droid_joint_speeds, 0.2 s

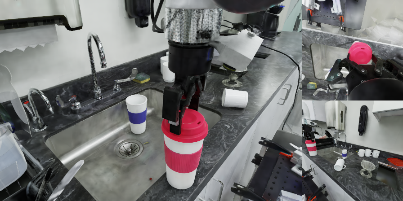R joints -24 -43 62 -144 42 115 0, 307 280 173, 0 0 -100, -15 99 0, 81. Camera 133 572 410, 59 -65 -49, -75 -66 -2

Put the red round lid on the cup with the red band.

[0.02, 0.02, 0.00, -0.03, 0.00, 0.00, -0.01, 0.51]
